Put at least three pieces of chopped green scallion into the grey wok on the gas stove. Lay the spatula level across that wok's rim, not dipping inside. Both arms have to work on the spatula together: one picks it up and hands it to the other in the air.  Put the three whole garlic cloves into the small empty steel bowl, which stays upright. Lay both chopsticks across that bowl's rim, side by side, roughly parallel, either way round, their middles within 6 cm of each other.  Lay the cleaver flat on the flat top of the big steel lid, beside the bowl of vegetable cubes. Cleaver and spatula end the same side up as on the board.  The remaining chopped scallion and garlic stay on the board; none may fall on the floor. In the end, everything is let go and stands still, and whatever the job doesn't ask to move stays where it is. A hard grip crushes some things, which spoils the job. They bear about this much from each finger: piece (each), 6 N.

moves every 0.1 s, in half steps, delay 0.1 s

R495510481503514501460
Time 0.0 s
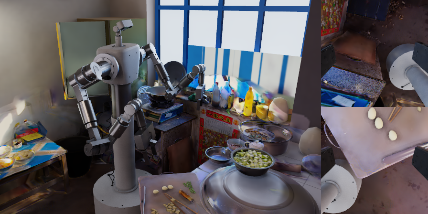C520 R485702588523597494467502406094e419685595 L576698779499600501467500406094e527671803

R488520455504528505460 L495506508
R485528435505542507473 L495506508
R482534421507554508489 L498504505
R478538416509556507500 L498504505
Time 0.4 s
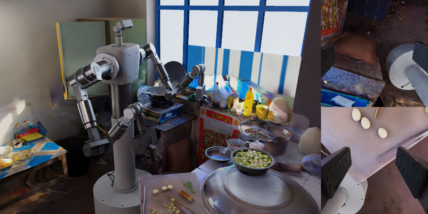C520 R483707577517598494440505420050e419685595 L576698779499600501467500406094e527671803

R477538415507556508500 L498502505
R478536416507556508500
R478536416507554508500
R478538416507554508500
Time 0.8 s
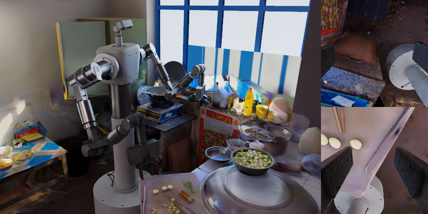C520 R479716560508600495412505452049e419684593 L576698779499600501467500406094e527671803

R478538416509556507500
R481542430509552507500
R486542443507548508500
R489546459504528505500
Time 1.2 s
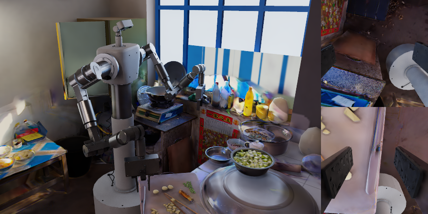C520 R475725545501600500400501491049e422682590 L576698779499600501467500406094e527671803

R492552471501510502500
R491556482
R494558489
R495534493
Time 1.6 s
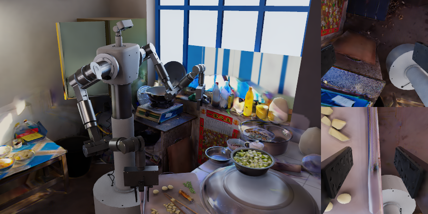C520 R475736540501600500400501496049e422682590 L576698779498600501467500406094e527671803

R494508496
R494500496
R496500495
R496502495
R495502498
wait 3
R504514499500498500500
R508528499500494500500
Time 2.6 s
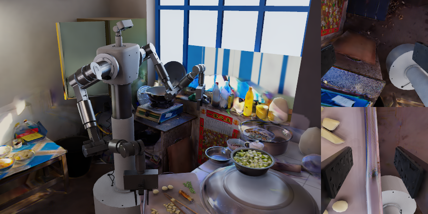C520 R475738540501600500400501496049e421682591 L576698779499600501467500406094e527671803

R504524501
R501518502
R500510500
hold
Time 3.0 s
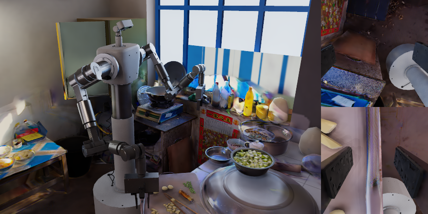C520 R475742540501600500400501494049e420683591 L576698779499600501467500406094e527671803

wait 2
R500502500
R500504500
R500504500
R500506500
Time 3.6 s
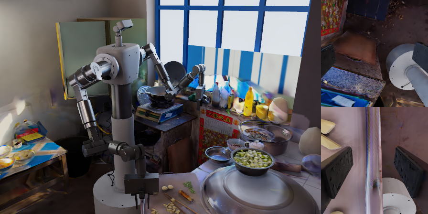C520 R475743540501600500400501494049e420683592 L576698779499600501467500406094e527671803

R500506500
R501504502
R501504502
R500506500
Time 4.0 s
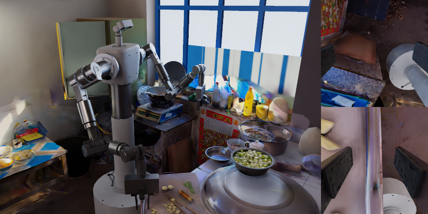C520 R475744540501600500400501494049e420683592 L576698779499600501467500406094e527671803

R500506500
R500506500
R500506500
R500504500
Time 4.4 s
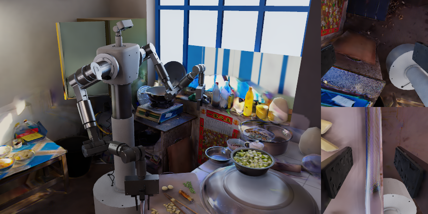C520 R475745540501600500400501494049e420683592 L576698779499600501467500406094e527671803

R500500500
hold
R500498500
R500496500
hold
R498500501500500500460
R498498501500500500460
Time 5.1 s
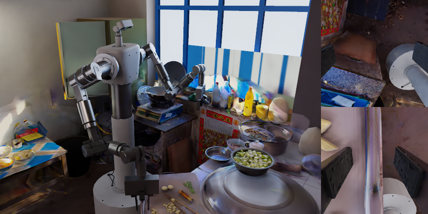C520 R475745540501600500400501494033e420683592 L576698779499600501467500406094e527671803

R500498500500500500468
R500500500500500500468
R500500500500500500468
hold
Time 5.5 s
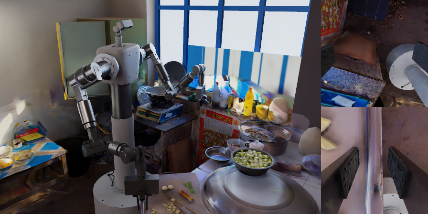C520 R475745540501600500400501494033e420683592 L576698779498600501467500406094e527671803

R500472500 L500500500500500500476
R501446502 L500500500500500500476
R513438523500502500490 L488500473492510496492
R523436545500506500490 L477500442486520492500
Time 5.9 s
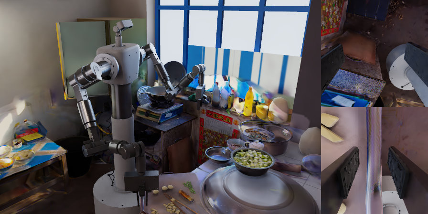C520 R475736542500600500400500495033e423683593 L575697778500600499465499406073e526672802

R534446571500508500490 L467500416479530490500
R544458590500508500490 L462498401475536490500
R548466597500510500490 L458498396475536490500
R548468597500510500490 L458500396476536487500
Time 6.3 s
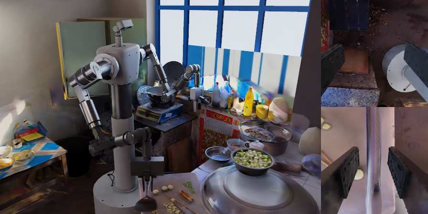C520 R484726560500600500400500502033e430683601 L568697758505598482442488419072e519676798

R552476600500508500490 L458500396476536487500
R553482600500510500490 L456498397474536488500
R556488601502510499490 L458498396474536488500
R558494600502510499490 L458498396475536490500e442516447
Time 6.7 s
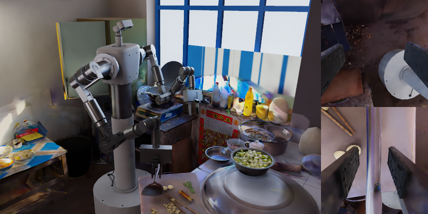C520 R495722581500600500401500510033e439682615 L559696735507592462420482442072e510680793

R558498600500510500490 L455496395475536490500
R558500600500508500490 L455496395474534488500
R557502598500508500490 L455498395474536488500e485512518
R555502599500510500490 L458498396474536488500e499508526
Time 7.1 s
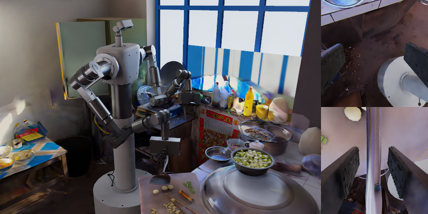C520 R507722602500600500402500518033e446679630 L549695711502582443406481470072e502683788

R558500600500510500490 L461504399474536488500
R558502600500508500490 L463510399474538488500
R551500586502506499490e520484527 L473520408475534490500
R544500573502506499490e519486510 L481530420478530491500e521496522
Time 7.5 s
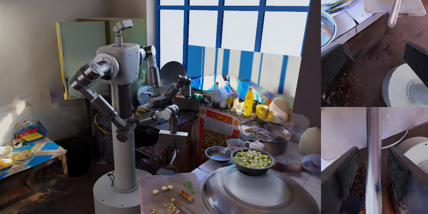C520 R519722624500600501403500525033e452674642 L542697690491570429401488501072e502684790

R538500558500506500490 L490542427480530492500e532492524
R536500551500506500490 L499548432481528490500
R536498551 L502552435481526490500
R536498551500504500490e520486497 L505554437480526492500
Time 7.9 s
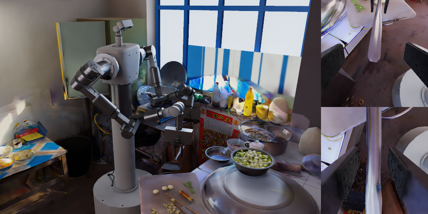C520 R527722634500600501405500530033e456671645 L540708675479560423403498525072e506682792

R519498529e512496485 L502530465489514498500e530484495
R505498507 L499506492e517492506
hold
hold
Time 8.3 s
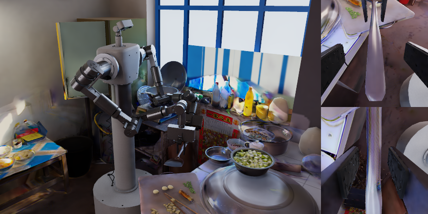C520 R529722639500600501405499531033e458670645 L540712670475556421405500530072e510680790

hold
L492516477504502499500
L484532455
L482534451504500499500
L484530457e509488478
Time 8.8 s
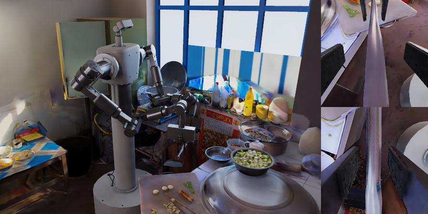C520 R529722639500600501405499531033e458670645 L538717663475558423405500531072e510679786

L488526462e517488488
L488524468
L496514484
L499502496
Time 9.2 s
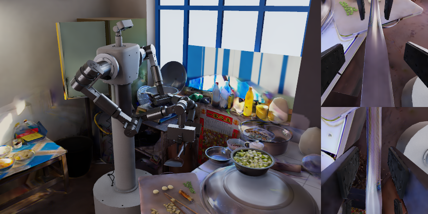C520 R529722639500600501405499531033e458670645 L535722657475559423405500531072e511678783

hold
hold
L500500500500500500460
L500500500500500500460
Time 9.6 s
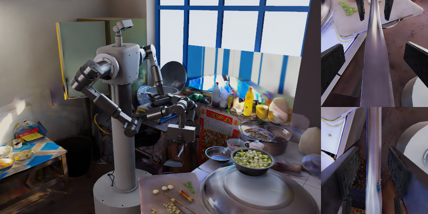C520 R529722639500600501405499531033e458670645 L536722656475559423405500531052e511677782

L500500500500500500460
L500500500500500500464
L500500500500500500471
L500500500500500500471
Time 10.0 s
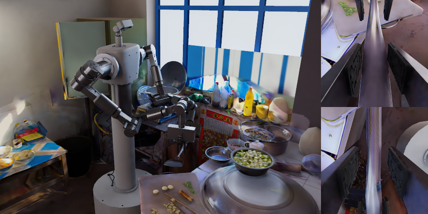C520 R529722639500600501405500532033e458670645 L535722657475559423405500531030e511677782

L499500498500500500471
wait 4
R500500500500500500514
R500500500500500500511
R500500500500500500506
hold
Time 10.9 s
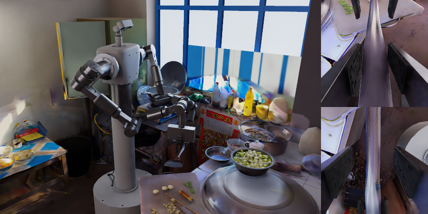C520 R529722639500600501405500531045e458669645 L536723657475559423405500530030e511677782

hold
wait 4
R501470497
R501442497
R518446472499504498500
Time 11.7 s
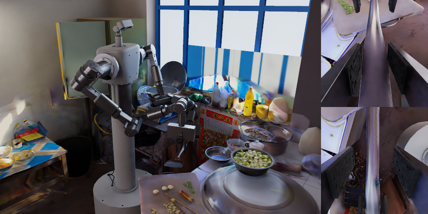C520 R529716638499600501405499531045e460668642 L536722657475559423405500530030e511677783

R531460446500506500500e537478439 Le522492513
R542478427500508500500e540476422 L488512526502502499490e516504539
R547496413498510501500 L476526551
R544508411499510498500 L468534569502502499490
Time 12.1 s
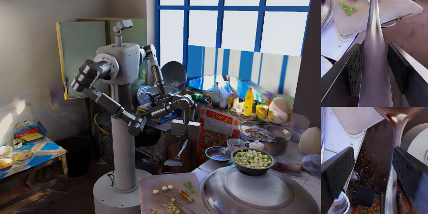C520 R537711624499600500407499536045e467663632 L534723661475559423405501531030e512679789

R538518412499512498500 L459544579503504501490
R528534413500512500500 L457544580503504501490
R521544418500510500500 L459544581504504499490
R518552421500510500500 L466558564
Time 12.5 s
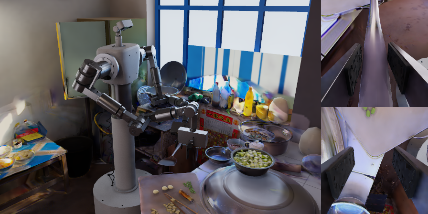C520 R544718606500600500410500544045e471659621 L526732678474561425406501534030e505685802

R512558428500510500500 L471574549503502501490
R507554450500508500500 L482576520
R504548471 L490578495
R502548487 L486548469
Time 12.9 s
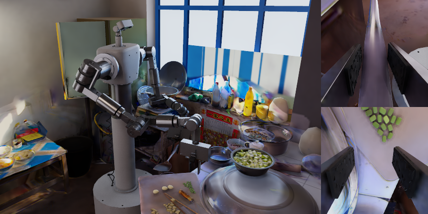C520 R546730594500600500412500548045e471657613 L521750684472562427407500536030e501687806

R502548493 L480518450
R501548496 L479504444
R499546498 L478500444
R500526500 L479498442
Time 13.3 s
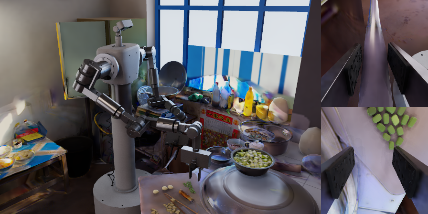C520 R547740594500600500412500548045e471657612 L517752673472562427406500535030e499687797

R500506500 L479500442
L488500466
L497498492
L500500500
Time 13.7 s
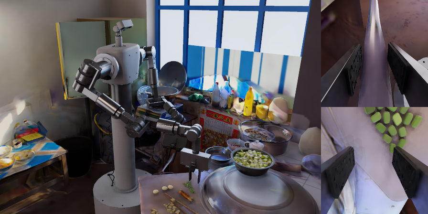C520 R546741594500600500412500548045e471657612 L514752665472562427407500536030e498686790

hold
R502500499500500500460
R501502497500500500460
R501504497500500500476
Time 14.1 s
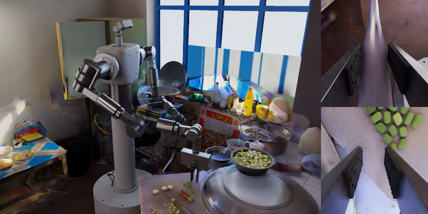C520 R547741594500600500412500548004e471657612 L514752665472562426406500535030e498686790

R501504497
R500504500
R500504500
hold
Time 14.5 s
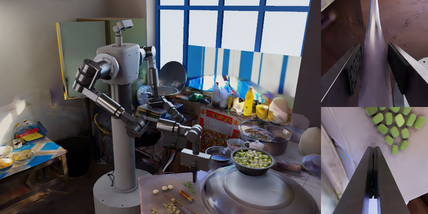C520 R547742593500600500412500548000e471657612 L514752665472562426406500535030e498686790

R502502499
R500504500
hold
R500504500
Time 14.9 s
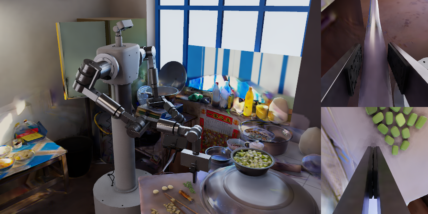C520 R547743593500600500412500548000e471657611 L514752665472562426406500535030e498686790

R500504500
hold
R502504499
R502504499
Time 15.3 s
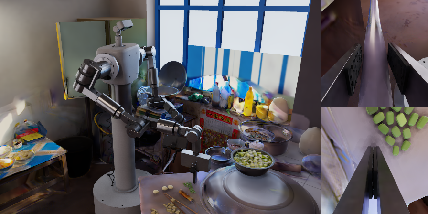C520 R547744593500600500412500548000e471657611 L514752665472562426406500535030e498686790

hold
R500502500
R500504500
hold
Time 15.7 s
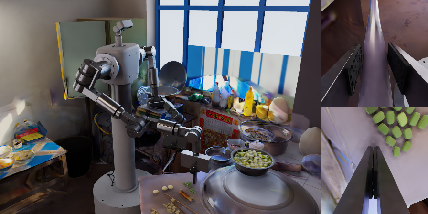C520 R547744593500600500412500548000e471657611 L514752665472562426406500535030e498686790

R500504500
R500506500
hold
hold
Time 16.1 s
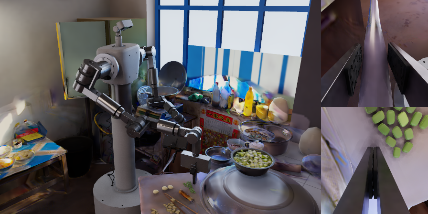C520 R547745593500600500412500548000e471657611 L514752665472562426406500535030e498686790

hold
R498498501
hold
hold
R482500502500500500540
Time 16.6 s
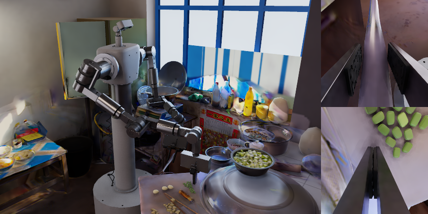C520 R547745593500600500412500548000e470659612 L514752665472562426406500535030e498686790

R466500506500500500540
R462502507500500500540
R460502506500500500540
R460502506501500502528
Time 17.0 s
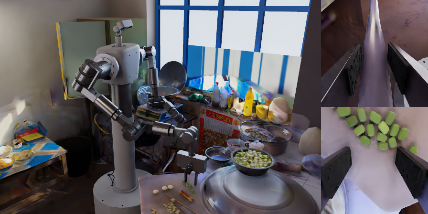C520 R539744593500600500413501549073e464665614 L514752665472562426406500535030e498686790

R460502508501498502507
R460502508
R459502511
R456502518
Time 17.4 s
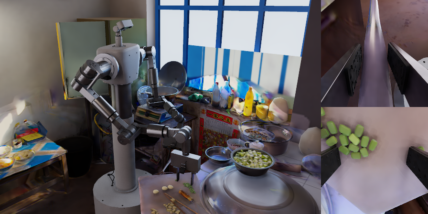C520 R530744595500600500413500549080e456672617 L514752665472562426406500535030e498686790

R454502525
R452504526
R452502526
R453502528
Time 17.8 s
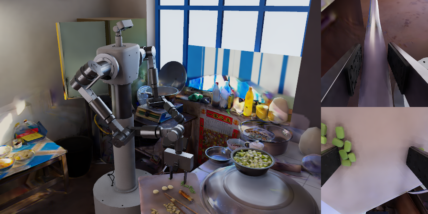C520 R521744600500600500413500549080e447678622 L514752665472562426406500535030e498686790

R455502527
R453502528
R453502528
R456504525
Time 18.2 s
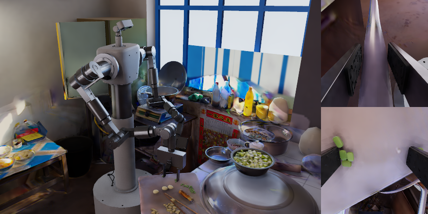C520 R511744606500600500412500548080e439683626 L514752665472562426406500535030e498686790

R461502521
R464502519
R465502521
R460502523
